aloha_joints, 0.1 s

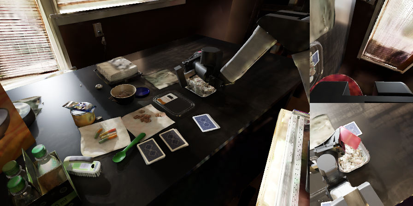R joints -16 124 62 60 24 -108, 250 500 176, 63 77 -4, -24 24 94, 7. Camera -493 193 480, 65 49 -59, 58 -81 -4
[-0.272, 2.167, 1.084, 1.046, 0.415, -1.893, 0.10]

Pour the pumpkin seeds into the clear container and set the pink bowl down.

[-0.262, 2.170, 1.085, 1.054, 0.445, -1.991, 0.00]
